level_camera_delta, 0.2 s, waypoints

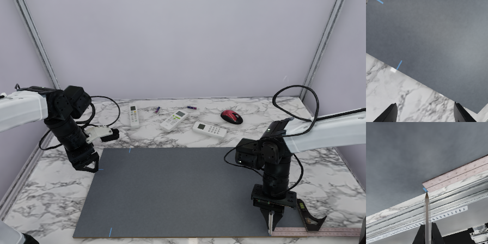R 218 593 283, -1 89 -46, 90 -18 -39, 7. L -281 535 447, 14 99 9, 54 0 -84, 61. Camera 656, -1 65 76, 100 1 0

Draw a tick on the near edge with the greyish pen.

R500501508501496502493 L500500500500500500501
